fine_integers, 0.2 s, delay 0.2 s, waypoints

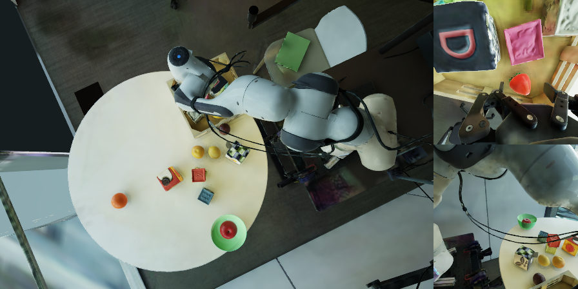R 504 -501 44, 2 0 -100, 95 30 2, 80. Camera 526 -136 1250, -2 -6 -100, -91 42 0
50383,-50101,4353,18567,25197,189,8040

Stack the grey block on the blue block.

49815,-46267,8829,13650,28340,18,7994
